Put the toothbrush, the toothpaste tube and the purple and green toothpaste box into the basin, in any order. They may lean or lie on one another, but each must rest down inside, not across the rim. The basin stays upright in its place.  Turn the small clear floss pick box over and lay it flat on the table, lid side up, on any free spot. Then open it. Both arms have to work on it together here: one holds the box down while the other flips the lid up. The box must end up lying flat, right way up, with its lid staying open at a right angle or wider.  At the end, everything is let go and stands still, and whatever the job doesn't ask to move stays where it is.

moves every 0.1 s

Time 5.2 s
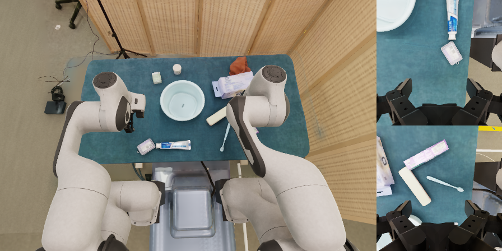C571 R559711334499600502504502400085e564629214 L436715327498600497503497400085e440628211

R499507500499495501500
R499515500498491502500
R497530499497483504500
R496544499495476506500
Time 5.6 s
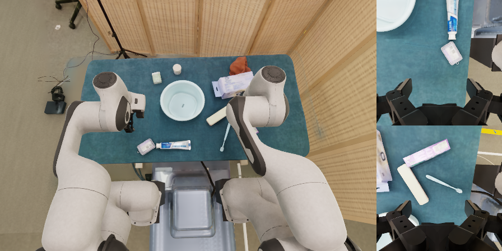C571 R559714334498600500514501401085e565628216 L436715327498600497503497400085e440628211

R494560499493468509500
R493570499492462510500
R492576499491459511500
R491579499491457512500
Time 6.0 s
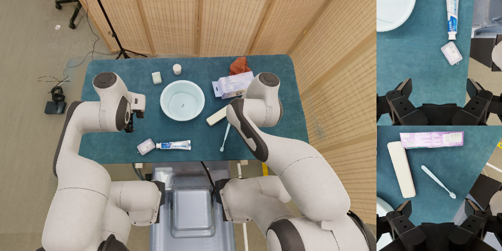C571 R558732333491599491550496413085e569624228 L436715327498600497503497400085e440628211

R491578500490457512500
R492576501491458511500
R494569502491462510500
R495562503492466509500
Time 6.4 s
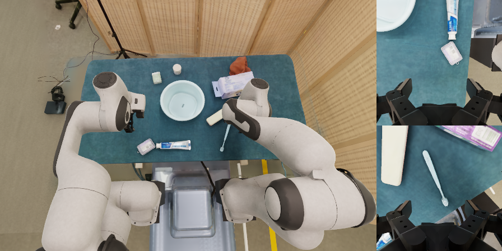C571 R555753331488597477581497441085e569621249 L436715327498600497503497400085e440628211

R496552505493472507500
R497544506495476506500
R498534506496482505500
R499526506497486504500
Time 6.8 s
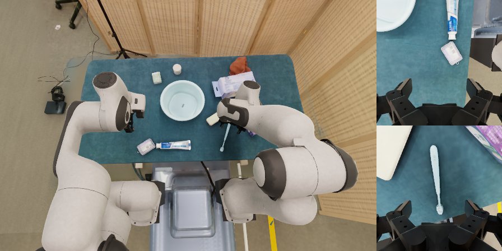C571 R554765331489595469593498462085e565621265 L436715327498600497503497400085e440628211

R500517506498491503500
R500510505499495502500
R499506504
R499504503
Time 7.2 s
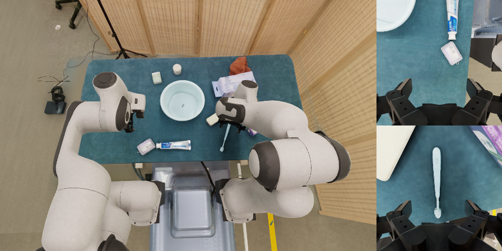C571 R554767332490594467595498468085e563622269 L436715327498600497503497400085e440628211

R499504502
R499504502
R499504502
R500504502
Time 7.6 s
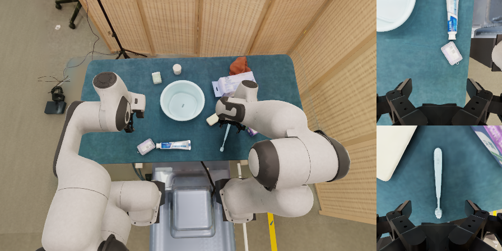C571 R554768332489594467595500468085e563622270 L436715327498600497503497400085e440628211

R500503501
hold
hold
hold
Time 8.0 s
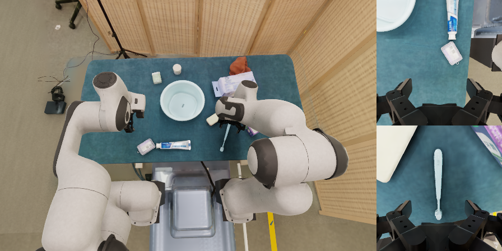C571 R554768332489594467595499468085e563623271 L436715327498600497503497400085e440628211

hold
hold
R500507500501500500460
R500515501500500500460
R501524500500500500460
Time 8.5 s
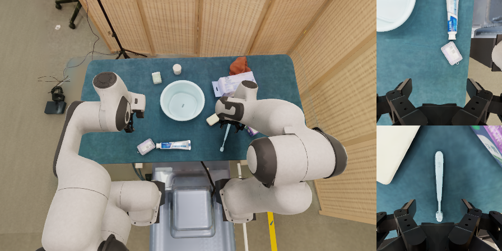C571 R554770333489594468595500468066e562623273 L436715327498600497503497400085e440628211

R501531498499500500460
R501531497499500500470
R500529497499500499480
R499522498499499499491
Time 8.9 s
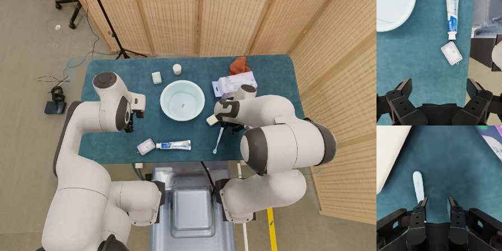C571 R555778332489594468594500467031e559625280 L436715327498600497503497400085e440628211

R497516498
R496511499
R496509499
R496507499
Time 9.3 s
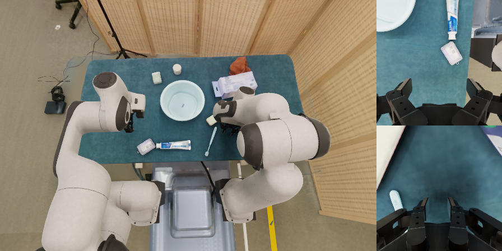C571 R555781332489594467595499468031e558627283 L436715327498600497503497400085e440628211

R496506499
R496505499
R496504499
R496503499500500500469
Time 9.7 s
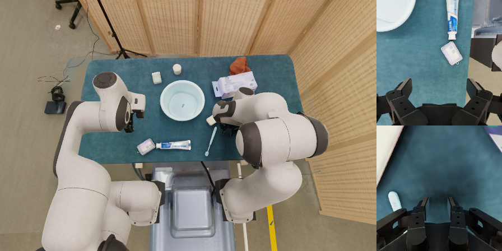C571 R555782332489594467595500468029e558627284 L436715327498600497503497400085e440628211

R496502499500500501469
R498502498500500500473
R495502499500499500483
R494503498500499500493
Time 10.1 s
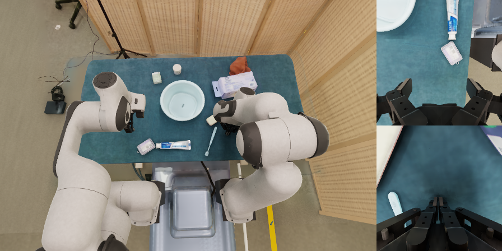C571 R555782332489594468594500467001e558627284 L436715327498600497503497400085e440628211

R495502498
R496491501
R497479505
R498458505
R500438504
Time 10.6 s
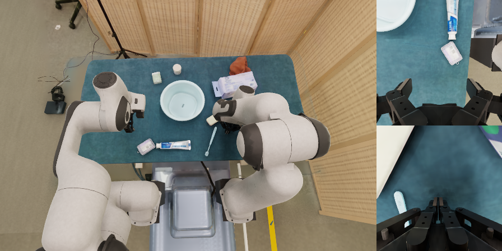C571 R554779334489594468595500469001e559626281 L436715327498600497503497400085e440628211

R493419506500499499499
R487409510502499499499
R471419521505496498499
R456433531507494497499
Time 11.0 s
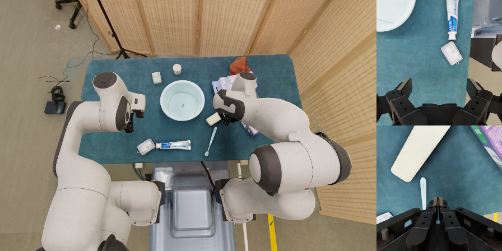C571 R547757341488595472596504472001e563622267 L436715327498600497503497400085e440628211

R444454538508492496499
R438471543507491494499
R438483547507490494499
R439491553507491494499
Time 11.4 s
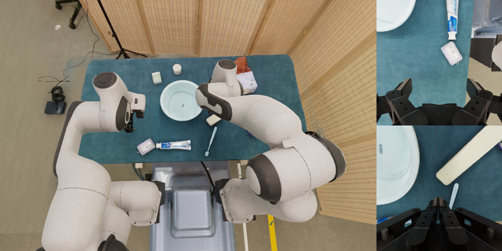C571 R525747352491598482599506484001e559622267 L436715327498600497503497400085e440628211

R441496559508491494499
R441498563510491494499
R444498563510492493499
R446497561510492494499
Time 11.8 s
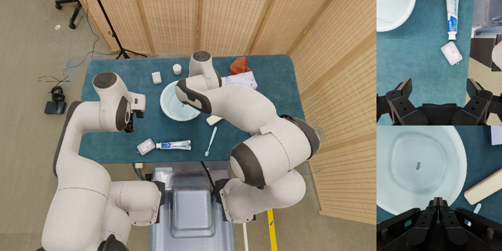C571 R504745367495599491600505496001e550626277 L436715327498600497503497400085e440628211

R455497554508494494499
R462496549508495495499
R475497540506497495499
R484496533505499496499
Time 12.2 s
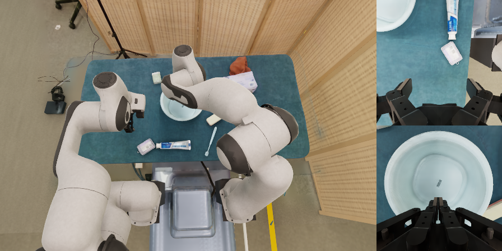C571 R489745378497600497600503504001e543630285 L436715327498600497503497400085e440628211

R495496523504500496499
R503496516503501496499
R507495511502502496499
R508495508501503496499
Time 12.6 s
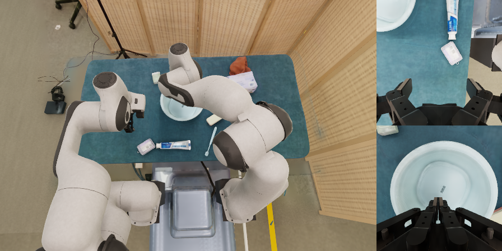C571 R487746381497600499600503506001e541632288 L436715327498600497503497400085e440628211

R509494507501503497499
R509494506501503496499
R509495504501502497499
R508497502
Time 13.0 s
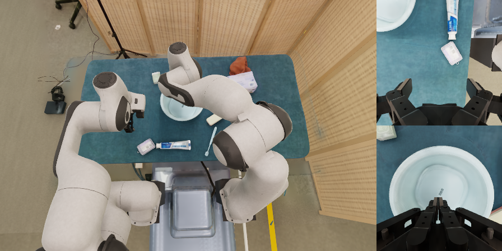C571 R488745383499600501600501504001e541632288 L436715327498600497503497400085e440628211

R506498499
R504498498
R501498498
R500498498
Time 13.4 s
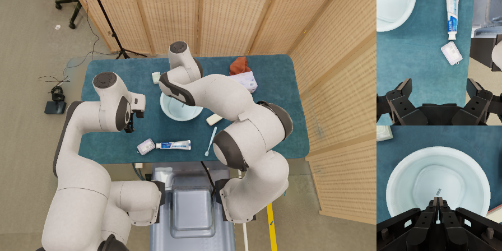C571 R489744383500600500600500503001e542632288 L436715327498600497503497400085e440628211

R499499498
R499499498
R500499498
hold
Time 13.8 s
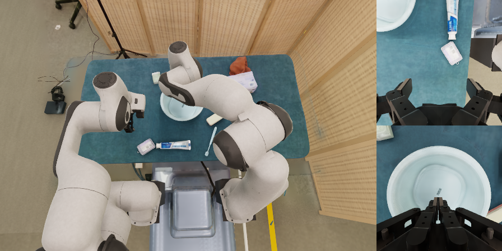C571 R489744383500600500600500504001e542632288 L436715327498600497503497400085e440628211

hold
hold
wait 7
R506501489499502500540
R512500479498503500540
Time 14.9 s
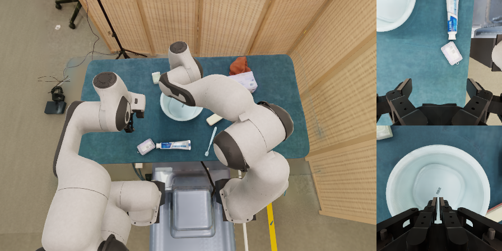C571 R490744382501600499600499503010e542632287 L436715327498600497503497400085e440628211

R523502461497506501540
R532503447497509501540
R539509434496511502536
R542515426496513503526
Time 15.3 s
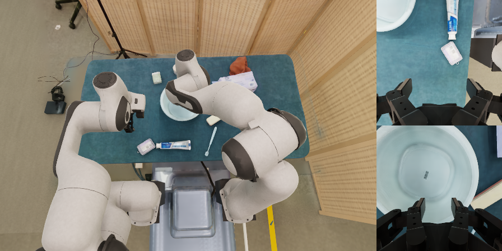C571 R500747368503600494600497496047e547627279 L436715327498600497503497400085e440628211

R543522424497514504517
R542527423498514505508
R542529425498514505500
R541530426498515505500
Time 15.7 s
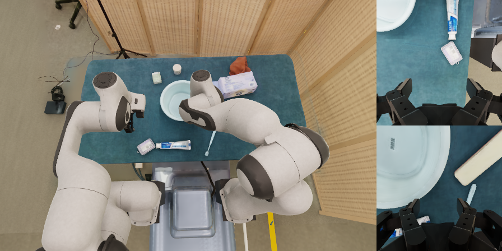C571 R514755345502599487599496484060e555622268 L436715327498600497503497400085e440628211

R539529432499514505500
R537527437499514505500
R531522448500513505500
R526518457501511504500
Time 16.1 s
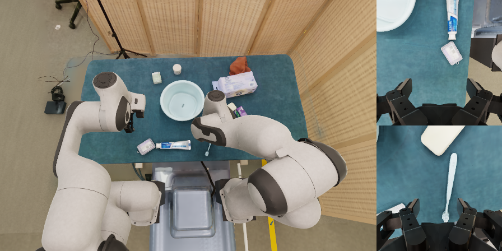C571 R527765325499598482596496473060e560621259 L436715327498600497503497400085e440628211

R518512471502509504500
R512508480502508504500
R505503492503506504500
R500500501503505504500
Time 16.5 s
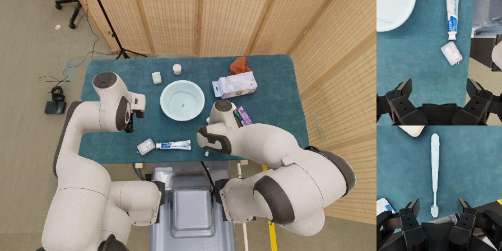C571 R532768317497598481595496468060e563620255 L436715327498600497503497400085e440628211

R498498506503504503500
R497497509503503503500
R497498509503503503500
R497498509503503503500
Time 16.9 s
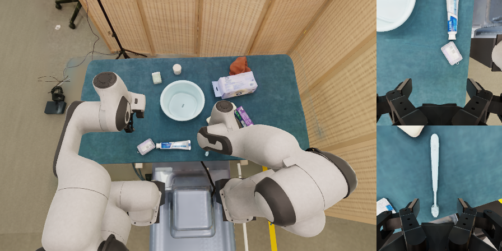C571 R531768317496598482594498467060e563620254 L436715327498600497503497400085e440628211

R497499507502502502500
R498499504
R498500502
R497500501
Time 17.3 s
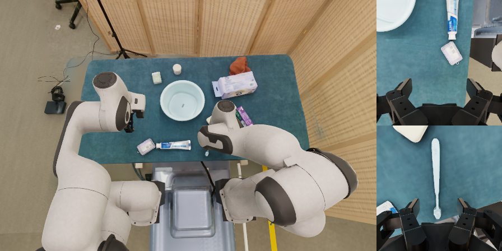C571 R531767319495598483594499465060e564620254 L436715327498600497503497400085e440628211

R498500500
hold
hold
hold
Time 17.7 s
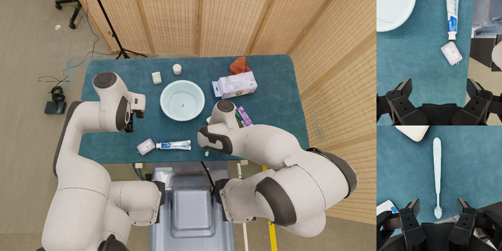C571 R531767319495598484594499465060e564620255 L436715327498600497503497400085e440628211

hold
R502508505500500500471
R503516509500500500471
R505526514500500500475
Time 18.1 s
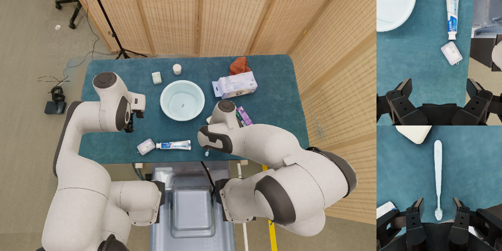C571 R531768320493599485594501465041e563620256 L436715327498600497503497400085e440628211

R506535516499500499485
R506536515498500499495
R505535515
R502529511
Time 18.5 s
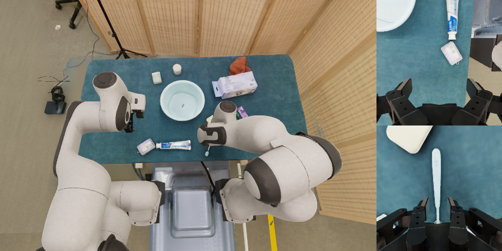C571 R533776323493599485594502465031e558622266 L436715327498600497503497400085e440628211

R500524509
R499519506
R498515504
R498512503
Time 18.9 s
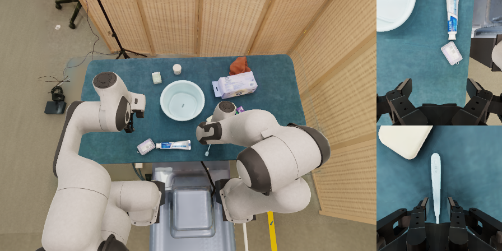C571 R533780324493598484594501465031e555623272 L436715327498600497503497400085e440628211

R498511502
R497510502
R497509502
R497508502499499499469
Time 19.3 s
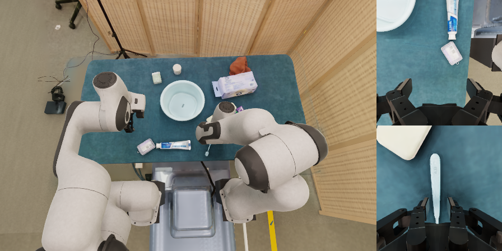C571 R533781324493598484594501465028e554624273 L436715327498600497503497400085e440628211

R497506502499499499469
R497506502500499499474
R497506502500499499484
R497506501499499499490
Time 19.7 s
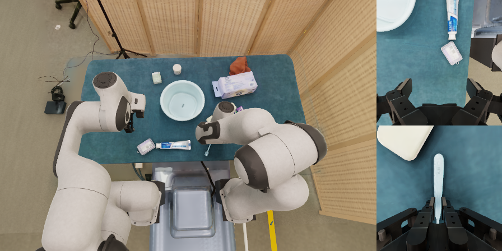C571 R533781324493599484594501465010e554624274 L436715327498600497503497400085e440628211

R498506500499499499490
R499494500499500499490
R500481499
R501459499
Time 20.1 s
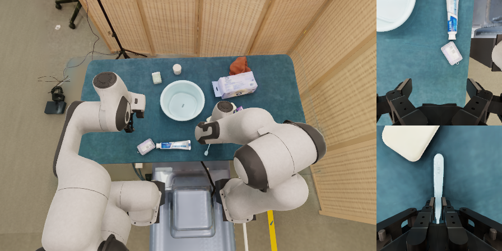C571 R532781325494599484594500467010e555624272 L436715327498600497503497400085e440628211

R501437497
R502413498
R505397497
R498396509504498500490
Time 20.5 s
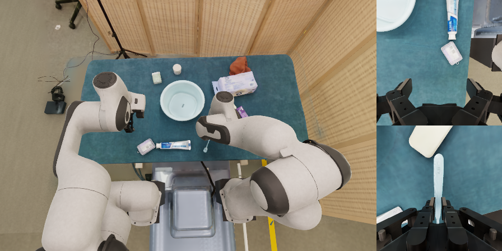C571 R529762327494598483595500468010e562621258 L436715327498600497503497400085e440628211

R490402519507494499490
R477428537509488498490
R467451550510484497490
R459478560510480496490
